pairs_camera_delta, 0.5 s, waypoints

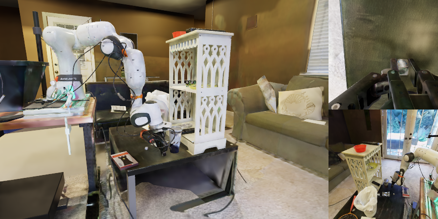R -5 273 1096, 21 92 33, -50 -19 85, 16. Camera 517, 0 -98 -21

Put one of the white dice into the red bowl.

position x=-9 y=-47 z=-16 rotation rx=+0.0 ry=+0.0 rz=+0.0 grip=-16
